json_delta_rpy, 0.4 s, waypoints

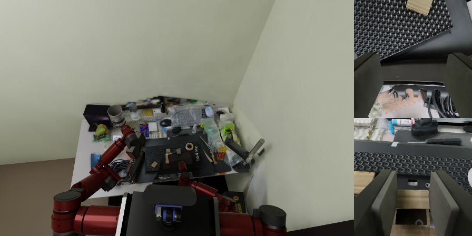R 502 -23 85, 81 18 -56, 22 -98 0, 26. L 438 212 158, -6 -20 -98, -97 25 0, 51. Camera -96 -15 1380, 56 1 -83, 5 -100 2

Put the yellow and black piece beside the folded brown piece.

{"right": {"position": {"x": 7.6, "y": 30.9, "z": 3.9}, "rotation": {"roll": -0.1, "pitch": -0.8, "yaw": -3.1}, "grip": 0.28}, "left": {"position": {"x": 0.0, "y": 0.1, "z": -0.2}, "rotation": {"roll": 0.0, "pitch": 0.0, "yaw": 0.1}}}
